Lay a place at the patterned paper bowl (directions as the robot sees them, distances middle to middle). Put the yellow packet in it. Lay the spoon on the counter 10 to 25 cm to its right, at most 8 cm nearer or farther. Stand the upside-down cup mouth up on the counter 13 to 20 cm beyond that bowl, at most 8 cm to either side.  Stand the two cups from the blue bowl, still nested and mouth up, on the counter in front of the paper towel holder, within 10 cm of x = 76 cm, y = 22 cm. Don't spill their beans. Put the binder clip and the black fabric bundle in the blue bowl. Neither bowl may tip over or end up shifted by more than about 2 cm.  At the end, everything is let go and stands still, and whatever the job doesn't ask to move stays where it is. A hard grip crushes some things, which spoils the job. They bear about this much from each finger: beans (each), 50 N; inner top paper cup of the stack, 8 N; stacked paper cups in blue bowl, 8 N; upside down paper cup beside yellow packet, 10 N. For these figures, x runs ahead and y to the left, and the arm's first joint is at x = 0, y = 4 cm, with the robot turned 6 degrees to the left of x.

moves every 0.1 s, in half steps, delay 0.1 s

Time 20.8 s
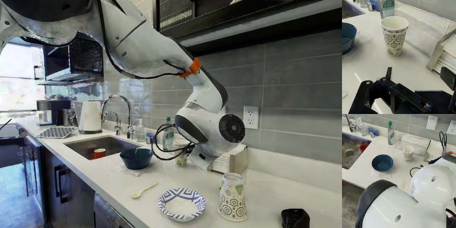C506 R528560422490547587599497513084e445460327

R516464413499488507500
R518464412500488508500
R520466412500488508500
R526470412500488508500
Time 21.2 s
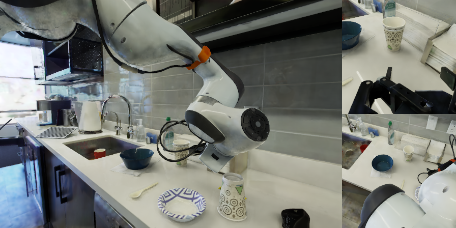C506 R532555409487546588599497516084e445458322

R530474413499488507500
R533482413499488507500
R533488413499488507500
R535502411499488507500
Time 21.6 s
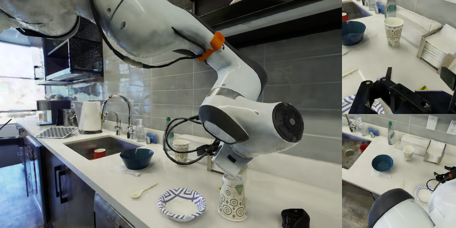C506 R537550396484545588598497519084e446458318

R537514411499486507500
R539530413499484507500
R540544414499484507500
R539558418499484504500
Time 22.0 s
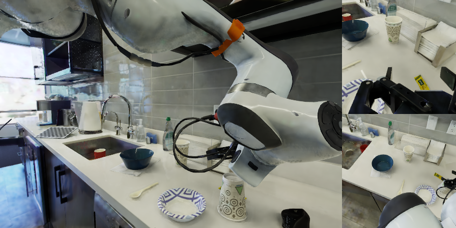C506 R541549383482543588598498521084e450460315

R535568426499484504500
R524556446499484504500
R522554454499484504500
R517550459497484503500
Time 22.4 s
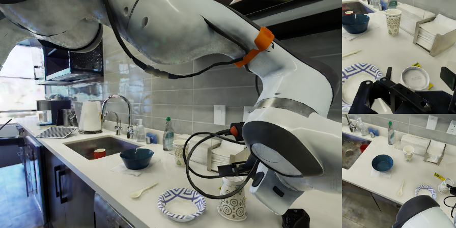C506 R546556374480542588597499523084e457465313

R516548460497486503500
R513544460497486503500
R510538463497488503500
R506534467497488503500
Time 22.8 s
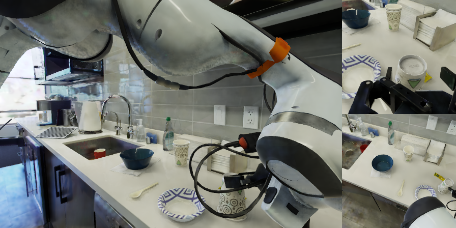C506 R549561370478542588597498525084e461469312

R504530470497488503500
R502528472499488504500
R502528472499488504500
R504530470499488504500
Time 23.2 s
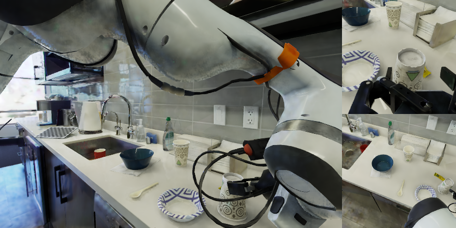C506 R550563368478542588597498526084e463472312

R502528472497488503500
R499522477497488503500
R497518480497488503500
R497516483496490504500
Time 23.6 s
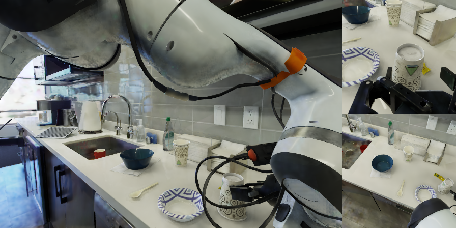C506 R551565366477542588597498526084e465473311

R494514483496490504500
R494514483496490504500
R497512486499492504500
R501510490499496504500
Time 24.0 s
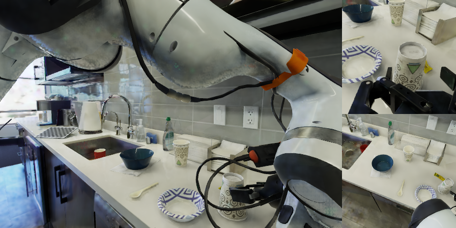C506 R550566365474542587596499529084e465474311

R503506494
hold
R500496503
R499494504
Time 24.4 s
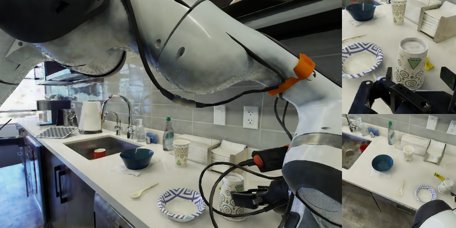C506 R550568364472542586595500531084e467476310

R497496503
R497496503
R497498503
R497498503
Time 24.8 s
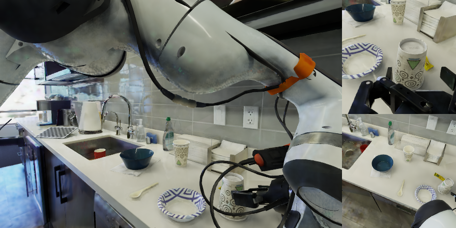C506 R551567364472542586595500531084e467476310

R497498503
R497498503
R497498503
hold
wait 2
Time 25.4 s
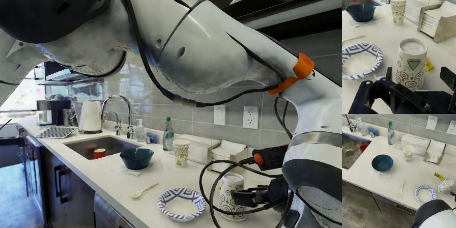C506 R550567364472542586595501531084e467476311

hold
R493504516
R488512533
R483520550
R483526558
R487522548
R493518543
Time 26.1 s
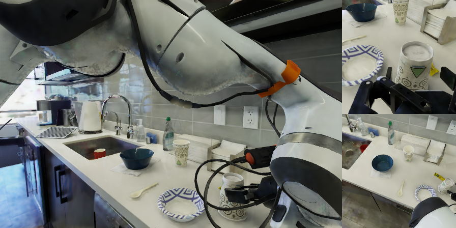C506 R547570370470543585594502533084e467476313

R497514535503506497500
R499512530503506497500
R501510525504506496500
R502510524506506497500
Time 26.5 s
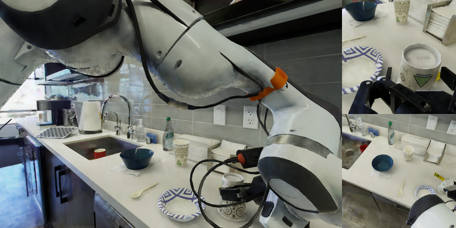C506 R545572375469544585594502533084e466476315

R502510521506506497500
R502510521504506496500
R503512523504506496500
R505510521504506496500
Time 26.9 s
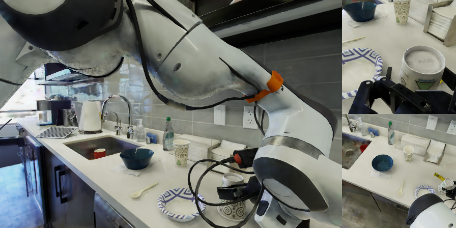C506 R544573378469543585594502533084e466476316

R505508515504506496500
R507506510504506496500
R509504505504506496500
R509504505504506496500
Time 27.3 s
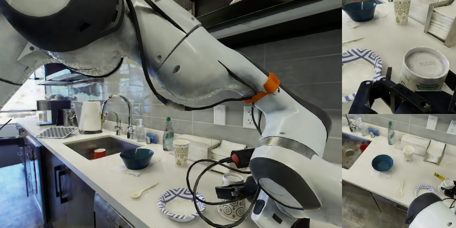C506 R544574379469543585594503533084e466476317

R509504505504506496488
R507504504504504496488
R503502503501502496490
hold
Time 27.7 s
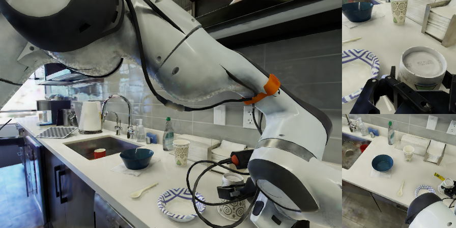C506 R545574380472542586595501531072e466476317

hold
hold
hold
hold
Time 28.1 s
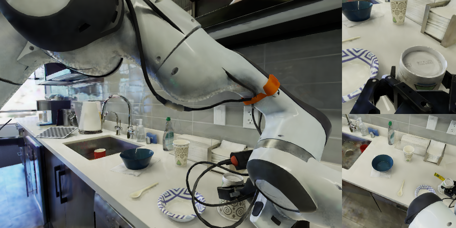C506 R545574380472543586595500531071e466476317

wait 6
R500508500
R500516500
R500522500
R500524500
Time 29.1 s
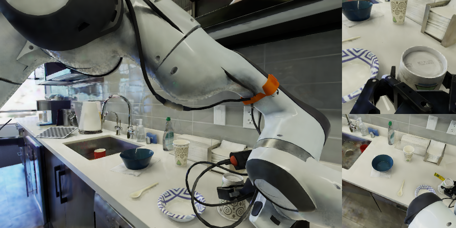C506 R545575380472543586595500530071e466476317

R503524500
R504526501
R506528503
R507528504
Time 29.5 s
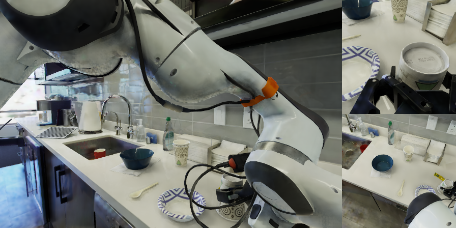C506 R544576380473543586595500530071e466476317

R507524504
R509518503
R510514504
R510514504
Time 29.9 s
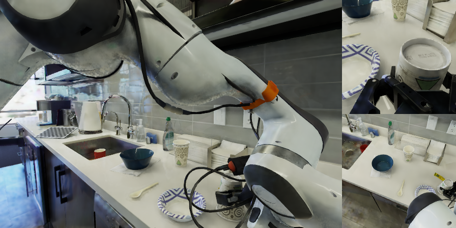C506 R544578380472543586595500530072e466477317

R510514504
R509514503
R509512503
R508510500
R506510500
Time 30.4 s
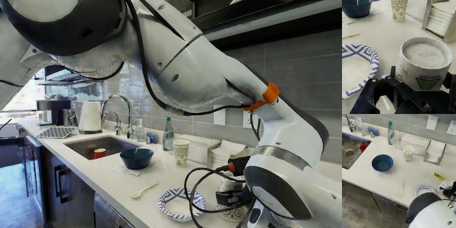C506 R544578380473543586595500530072e467477317

R504510498
R503508497
R501508496
R501506496
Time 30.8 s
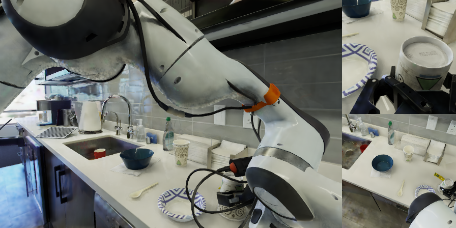C506 R545579381472543586595500531072e467478317

R500506494
R500506494
R500506494
R500506494
R500506494
R500506494
R500506494
R500510494
R500514494
R500514494
R500514494
R500514494
R500514494
R500514494
R500514494
R500514494
R500514494
R500514494
R500514494
R500514494
R500514494
R500514494
R500490494
R500468494
R499442499496498499500
R496418502491498495500
R486422509479492491500
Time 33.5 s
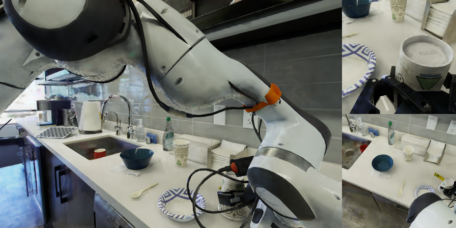C506 R546578381472542586595499531072e467478318

R474434516464488485500
R467454523453486483500
R461468526450486480500
R458476524449486479500
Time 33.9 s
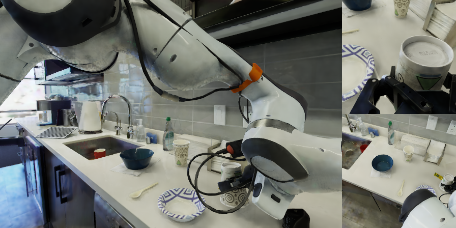C506 R546572385471556577592495538072e463473321

R457482517449486479500
R455482510449488479500
R458482507449488479500
R458480504450488477500
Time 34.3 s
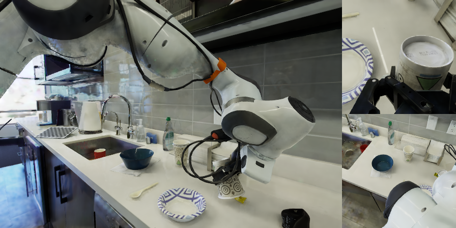C506 R543573391473577558587494548072e456469328

R458480504450488477500
R458480504451488476500
R460480504451490476500
R463484501457492478500
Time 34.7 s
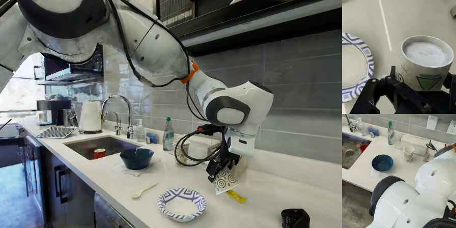C506 R540574396480592535581496558072e450467334

R467486497461492480500
R473486485473498488500
R481490476483502492500
R487492471490504496500
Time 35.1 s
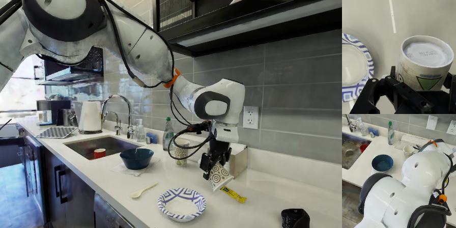C506 R537575400487598517577499564072e446466339

R489498468493504496500
R489500471494504497500
R488502475494504497500
R488502478494504497500
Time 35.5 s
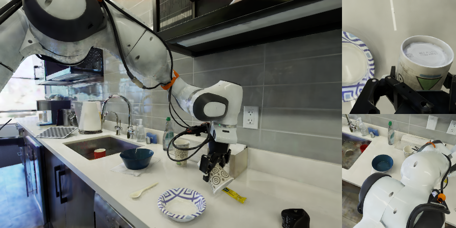C506 R537577399488598516577499563072e445466339

R488498480494504497500
R488492480496504499500
R490488482
R490486482
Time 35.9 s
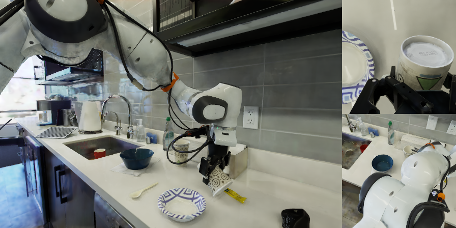C506 R537579399488598515577500563072e445466340

R490484482
R490484482
R490484482
R488484486
R488486492
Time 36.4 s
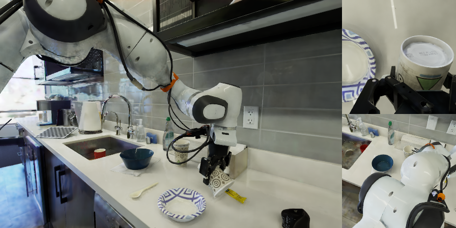C506 R537579397489598514578500563072e445466339

R490490496
R494494497
hold
hold
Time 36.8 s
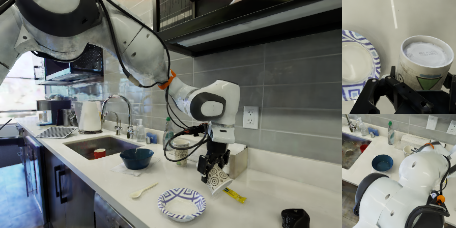C506 R535577396489598514579500562072e443464338

R503504500
R504504501
R503502503
R503502503
R503502503
R503502503
R503502503
R503502503
R492510517
R481516532
R470524546504500504500
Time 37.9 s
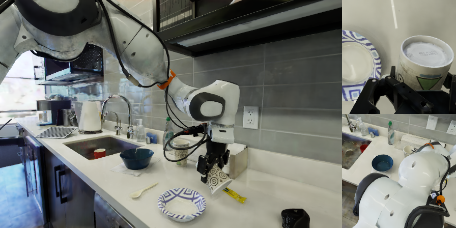C506 R534577397489598514578500562072e443464338

R462530555507500507500
R471526542507500507500
R473522540517502514500
R473516540526504519500
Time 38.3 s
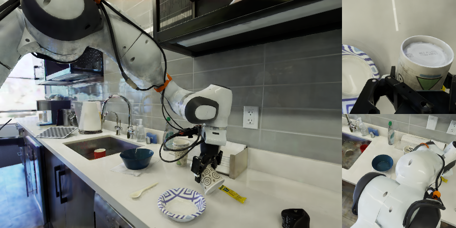C506 R530580403487598515577501563072e443465340

R478512534527502521500
R478512529527498521500
R478514526526498522500
R478514526525496521500
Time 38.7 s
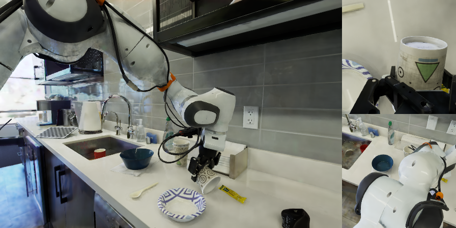C506 R527581408481595525579500561072e444466340

R478514526523496519500
R481512523520496516500
R482512522519496518500
R482510522519496518500
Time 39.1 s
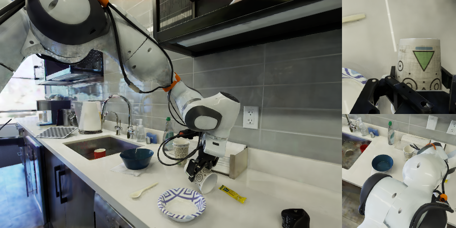C506 R524582410476591533580500561072e446466339

R485508522520496516500
R492504520516496512500
R496502516513496510500
R500498514510496507500
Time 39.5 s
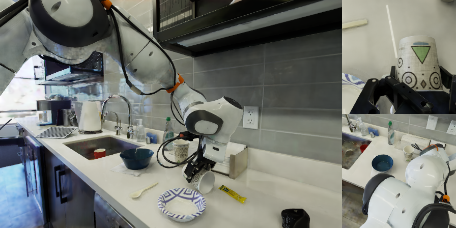C506 R522583412471588537580501561072e448467338

R500496514510496507500
R500496514510496507500
R500496514510496507500
R503498511509496505500
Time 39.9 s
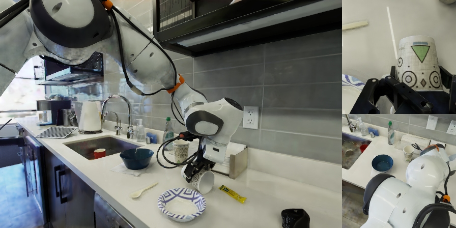C506 R522583412470587538579501561072e448468338

R504498507506498503500
R503500506
hold
hold
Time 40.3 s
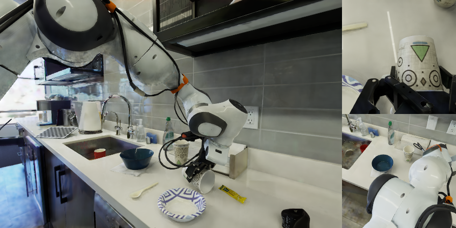C506 R523583413468586540578500562072e450469338

hold
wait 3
R499478499
R499456499
R500438497494498494500
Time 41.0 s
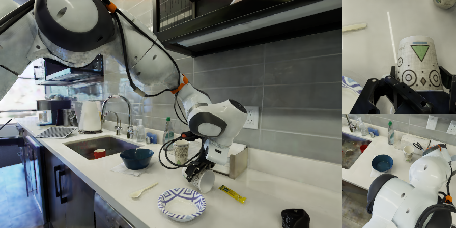C506 R523583414468585541578500562072e450469338

R500426492488498489500
R502442486477496478500
R501462482467496471500
R502480483462496464500
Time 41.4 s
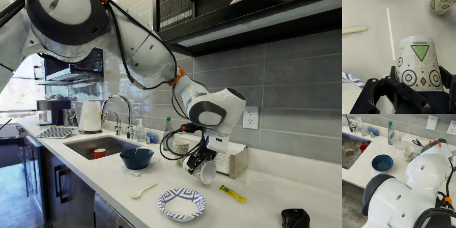C506 R524575414472589537576497565072e447466338

R507492484459496459500
R507498481461498457500
R508496477462498456500
R509494476465496456500
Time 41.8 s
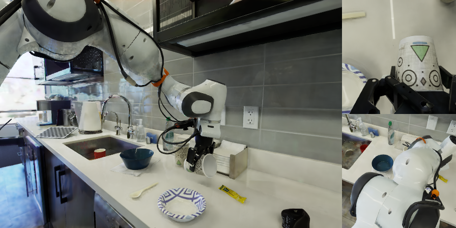C506 R526574414488598518572496569072e441464341

R509490476465496456500
R508488477465496456500
R507486479468494456500
R507486481468494456500
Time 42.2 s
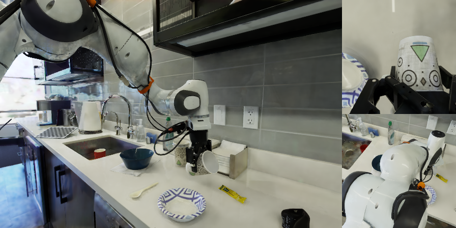C506 R528574413508600499568496573072e436463345

R508486483468494456500
R510486484469494454500
R512488487471492455500
R512492490471490455500
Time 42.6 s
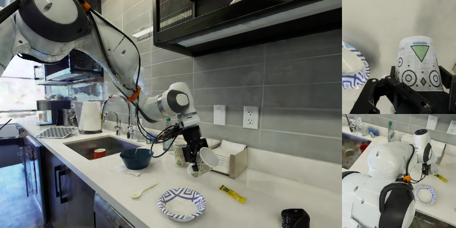C506 R530572411528594482564496577072e430463349

R515496493471490455500
R517498494471490455500
R518498495469490457500
R517496494468490456500
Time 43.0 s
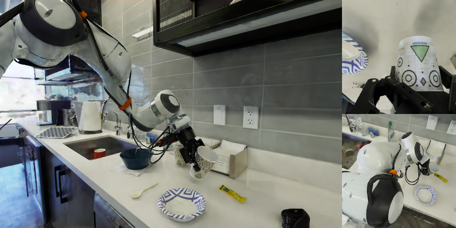C506 R532572409548582469559496580072e425465354

R517492494468490456500
R514488494466490457500
R514486497466490457500
R513494498472492462500
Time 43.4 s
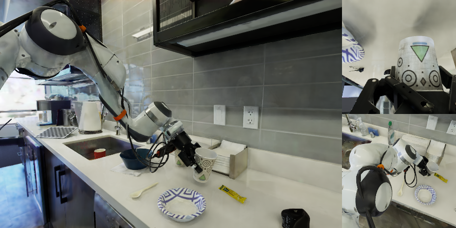C506 R534572408564565459555499584072e420470360

R514504502478492468500
R513512504487494476500
R510514504491496483500
R509512505497496489500
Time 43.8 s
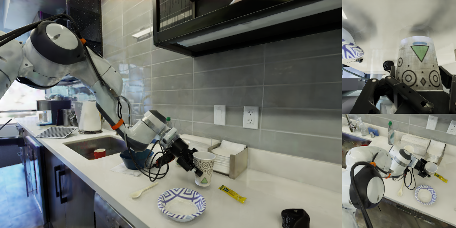C506 R534575407572552454553502585072e416475366

R507508507498496490500
R506500508500496492500
R503500508501496493500
R502502507501494493500
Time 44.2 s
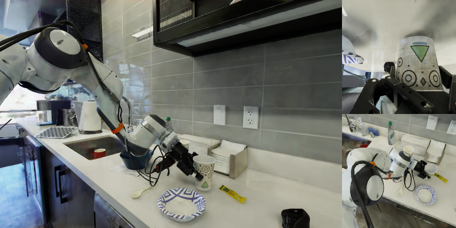C506 R535578406573550453553502585072e416478368

R499504507501494493500
R497508506500494494500
R497506506501494496500
R497502509501494496500
